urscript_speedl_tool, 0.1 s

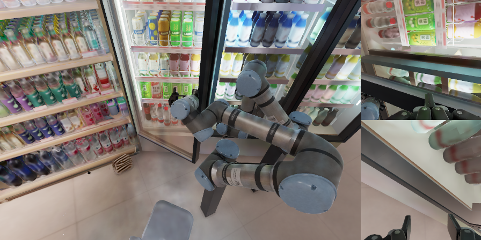R 413 1121 936, 47 73 50, 70 -65 29, 50. L 87 635 760, 30 51 81, 13 -86 50, 0. Camera 1166, 0 72 69, 100 0 0

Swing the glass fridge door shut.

speedl(in_tool([0.000, 0.000, 0.000, 0.00, 0.00, 0.00]), a=5) # right
rq_move(109) # right
speedl(in_tool([0.019, 0.116, 0.192, -0.17, -0.30, 0.40]), a=5) # left
rq_move(255) # left
